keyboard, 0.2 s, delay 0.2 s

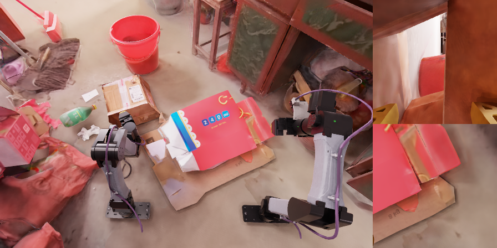R 387 648 378, 2 88 47, 100 0 -3, 93. L -356 856 585, -47 10 88, -5 -100 8, 51. Camera 966, -2 85 53, 100 2 0

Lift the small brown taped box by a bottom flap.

L> a3 f1 w5 i1 q1 j1 x1
